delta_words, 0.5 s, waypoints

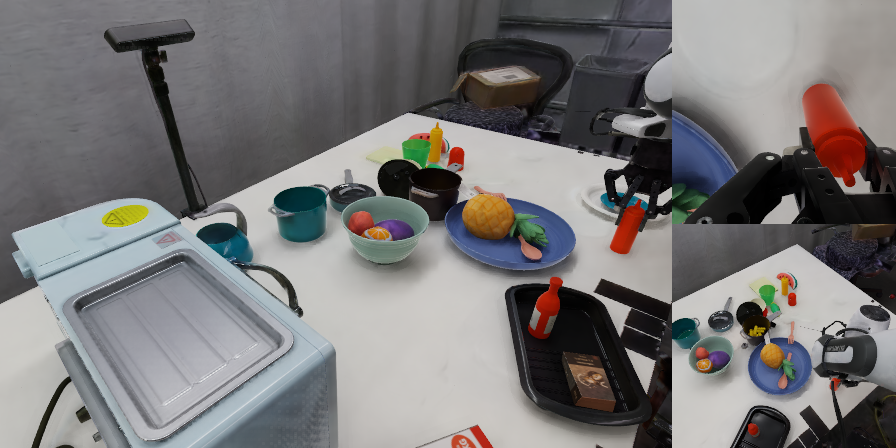R 551 442 681, -6 100 -7, 80 0 -60, 33. Camera 512, -1 54 84, 100 3 0

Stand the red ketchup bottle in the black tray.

R left 4 up 40 near 3 tipnear 1 close 33
